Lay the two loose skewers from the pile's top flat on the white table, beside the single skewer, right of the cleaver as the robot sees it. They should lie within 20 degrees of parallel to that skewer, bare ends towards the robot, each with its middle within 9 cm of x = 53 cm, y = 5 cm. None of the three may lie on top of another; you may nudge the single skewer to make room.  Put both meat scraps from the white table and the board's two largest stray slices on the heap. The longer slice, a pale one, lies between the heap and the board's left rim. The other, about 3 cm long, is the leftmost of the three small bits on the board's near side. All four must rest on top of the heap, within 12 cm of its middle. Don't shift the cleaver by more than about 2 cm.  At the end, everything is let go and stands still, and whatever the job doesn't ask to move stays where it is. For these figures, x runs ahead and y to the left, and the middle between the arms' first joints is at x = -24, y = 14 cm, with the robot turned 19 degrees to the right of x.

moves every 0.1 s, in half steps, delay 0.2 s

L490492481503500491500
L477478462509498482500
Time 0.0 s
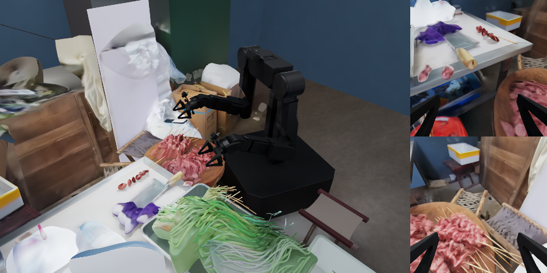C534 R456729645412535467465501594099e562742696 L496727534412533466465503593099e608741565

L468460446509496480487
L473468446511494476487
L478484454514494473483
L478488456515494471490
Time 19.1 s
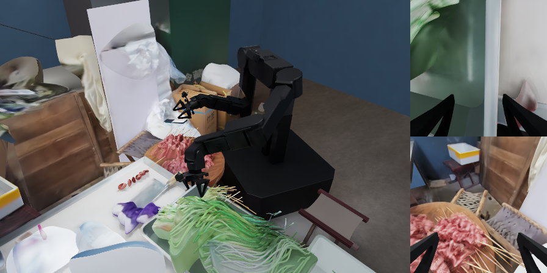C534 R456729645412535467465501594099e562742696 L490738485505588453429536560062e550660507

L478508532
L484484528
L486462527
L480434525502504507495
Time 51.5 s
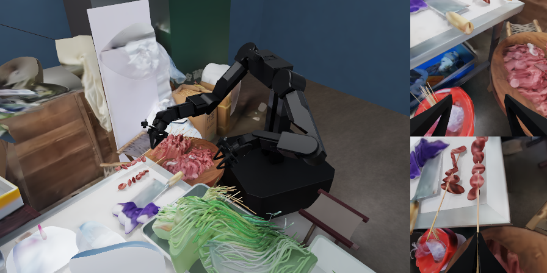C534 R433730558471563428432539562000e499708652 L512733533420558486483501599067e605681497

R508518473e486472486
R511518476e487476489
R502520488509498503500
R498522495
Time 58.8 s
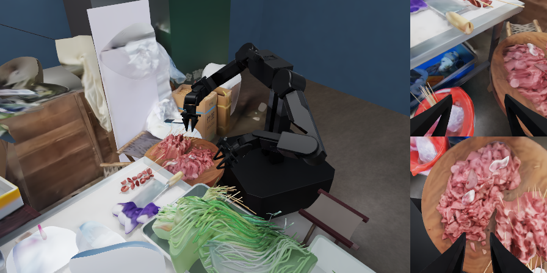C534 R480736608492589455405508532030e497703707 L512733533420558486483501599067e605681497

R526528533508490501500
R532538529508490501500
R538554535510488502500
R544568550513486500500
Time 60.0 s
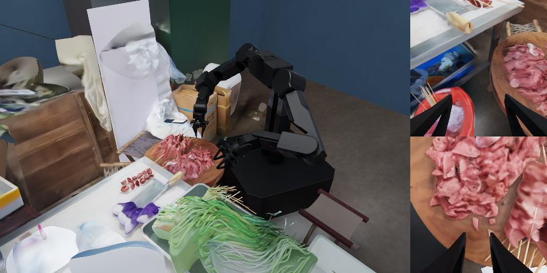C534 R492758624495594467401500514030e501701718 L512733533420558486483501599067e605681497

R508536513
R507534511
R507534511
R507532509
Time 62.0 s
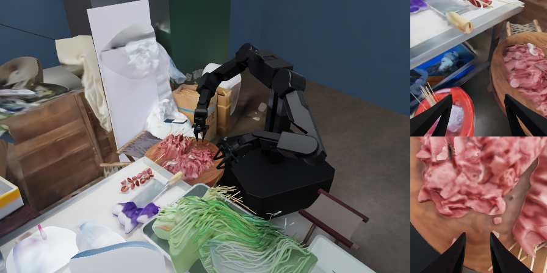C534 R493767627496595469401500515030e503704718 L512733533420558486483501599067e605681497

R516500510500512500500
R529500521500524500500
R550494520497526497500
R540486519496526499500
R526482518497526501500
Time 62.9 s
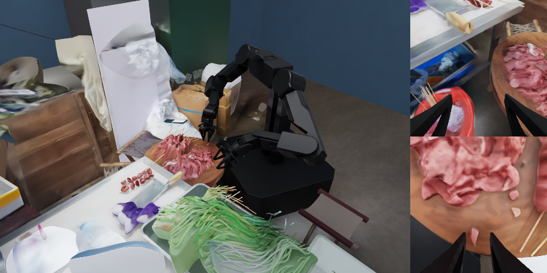C534 R503770633488596473410501544030e512711722 L512733533420558486483501599067e605681497

R507490511497508501500
R507490511497508501500
R505490510497508503500
R504490508497506501500
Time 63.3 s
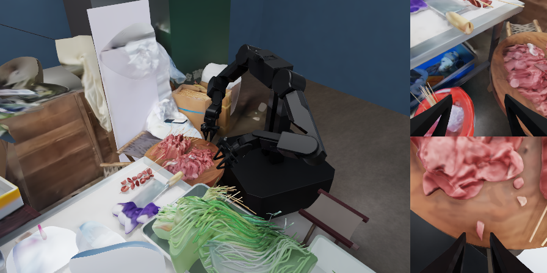C534 R506771635486596474413501550030e515713723 L512733533420558486483501599067e605681497

R500488506
R493484502
R493484502
R493486502
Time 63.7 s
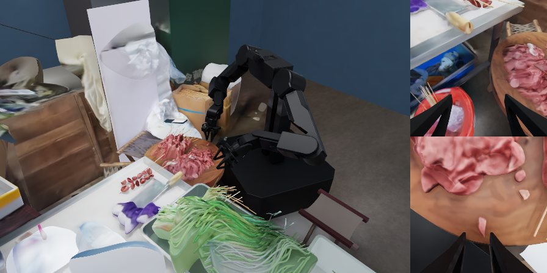C534 R507771636485596474415501553030e517713724 L512733533420558486483501599067e605681497

R493486502
R494490504
R494494504
R497496503
hold
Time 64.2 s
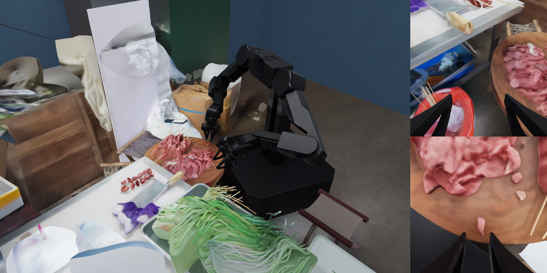C534 R507770636485595473415501553030e517713724 L512733533420558486483501599067e605681497

hold
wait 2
R496514499
R496528501
R497542503
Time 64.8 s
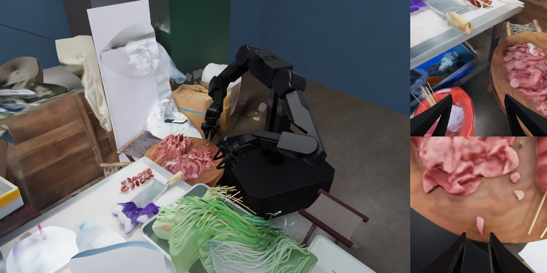C534 R506769636484595473415501553030e517713725 L512733533420558486483501599067e605681497

R501552504
R508550503
R511544498
R515532493
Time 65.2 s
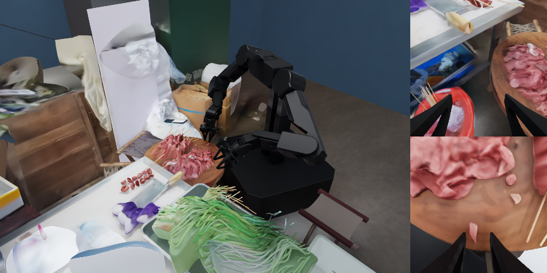C534 R504774636482594473415499553030e517713725 L512733533420558486483501599067e605681497

R517528495
R517522493501498496495
R517520495501498496495
R517518495501498496492
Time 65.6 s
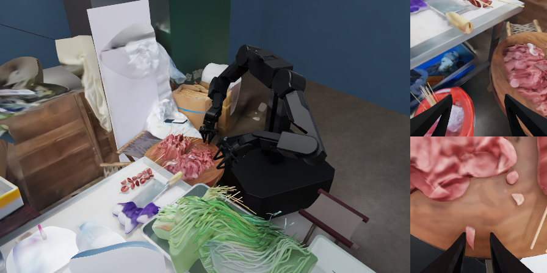C534 R503777636482595473416499554029e518714724 L512733533420558486483501599067e605681497

R515518495501498496492
R515518495501498496492
R516518497502500494492
R514514497503500497493
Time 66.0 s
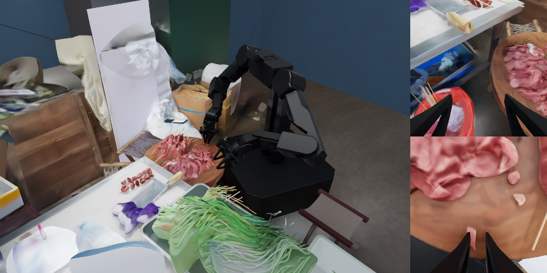C534 R503777636482594473416499554017e518714724 L512733533420558486483501599067e605681497

R511514500503500497495
R509514499501500496495
R508514501501500498495
R503514503
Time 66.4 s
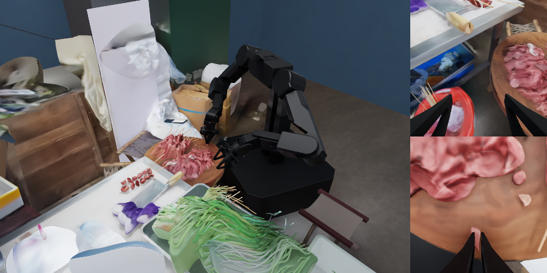C534 R505777635483595473415500553005e518715723 L512733533420558486483501599067e605681497

R504514506
R504514506
R504514506
R506494506
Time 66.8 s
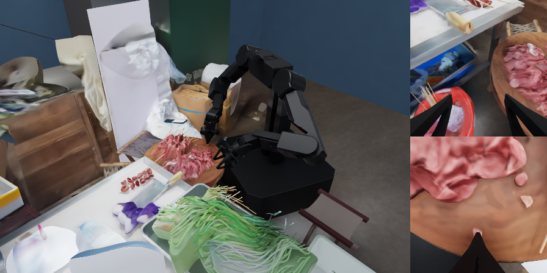C534 R505777635483594472415501553000e518715723 L512733533420558486483501599067e605681497

R505472508
R507444509
R504418501
R496436499494496504500
R484458492493498508500
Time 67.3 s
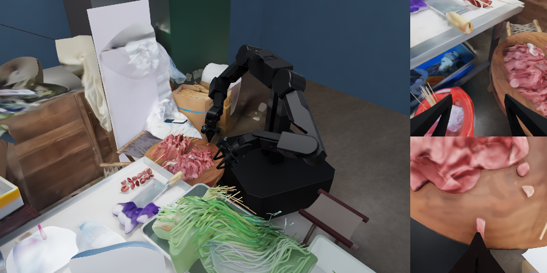C534 R508774637487596476416502554000e518714724 L512733533420558486483501599067e605681497

R480474497497500508500
R482478498498500506500
R482478496496500505500
R483476494495500507500
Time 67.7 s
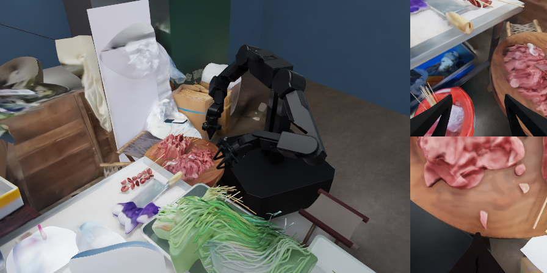C534 R509770637487596475415502553000e517713725 L512733533420558486483501599067e605681497

R487482500
R494492500
R496496501
R496496499
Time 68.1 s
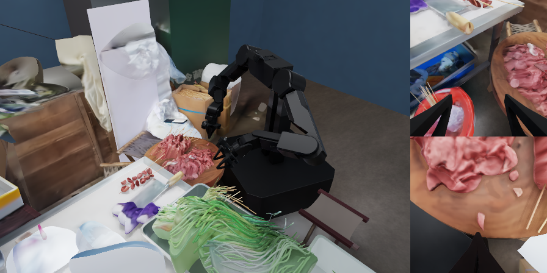C534 R507768637485595474415501553000e517712725 L512733533420558486483501599067e605681497

hold
hold
hold
hold
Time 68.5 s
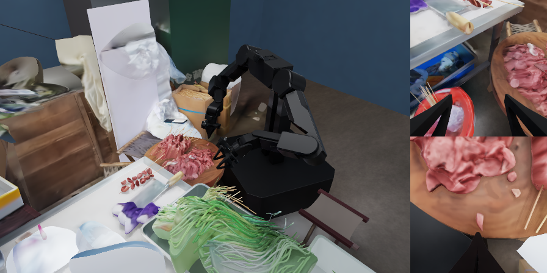C534 R507767637484595474415501553000e517712725 L512733533420558486483501599067e605681497

R498518499500500500534
R496534499500500500534
R499550504503500497523
R502556505506502496505
R510552502505502493500
R518546496503500492500
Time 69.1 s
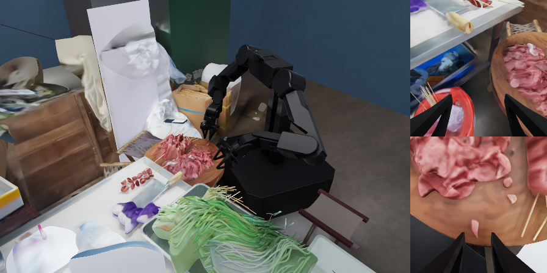C534 R503770636481594472415499553033e517712725 L512733533420558486483501599067e605681497

R522542497503500492500
R523540500503498492500
R524540498503498492500
R524540498503500491500
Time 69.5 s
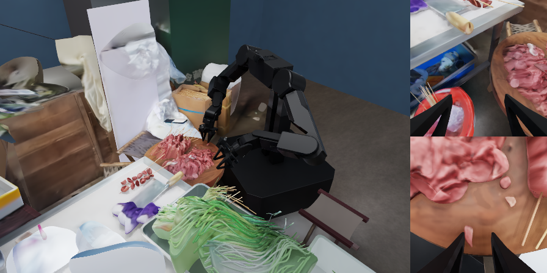C534 R502774636480594472416498554033e517713724 L512733533420558486483501599067e605681497

R527536497503500491500
R526532499503500492500
R526530499503498492500
R528530499503498492500
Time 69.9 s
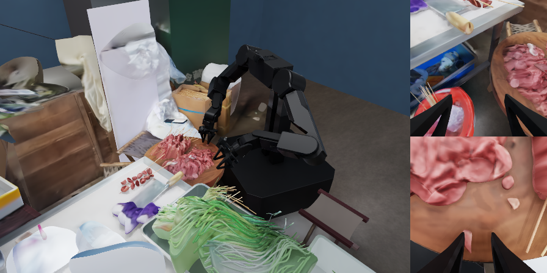C534 R501777636480594472416498554033e517714724 L512733533420558486483501599067e605681497

R528528499503498492500
R527528501505498493500
R527528501505500491500
R528528499503500491500
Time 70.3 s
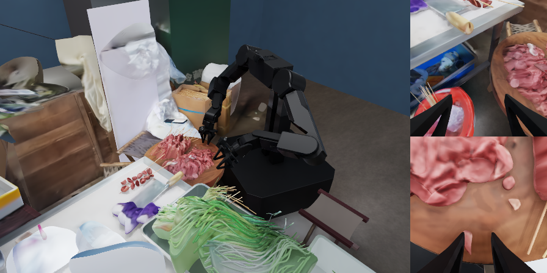C534 R501777636480594472416498554033e517714724 L512733533420558486483501599067e605681497

R528526499503498492500
R525526501503498492500
R527526501503498492500
R527526501505498493500
R527526501505500491500
R527526501503500492500
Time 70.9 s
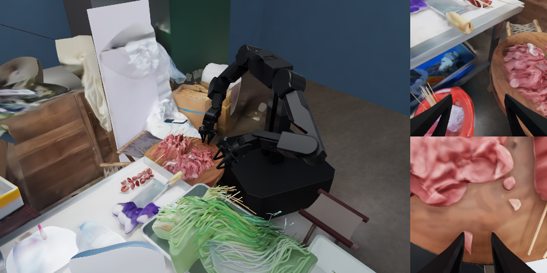C534 R501777636480594472416498554033e517714724 L512733533420558486483501599067e605681497

R525526501503498492500
R527526501505498493500
R527510501505498493500
R525492501503498492500
R528486499503498492500
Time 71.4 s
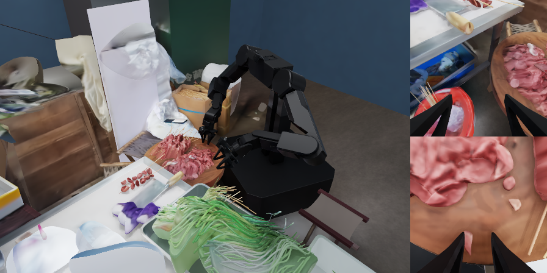C534 R501777636480594472416498554033e517714723 L512733533420558486483501599067e605681497

R524482494
R518490492
R513498494
R510504497
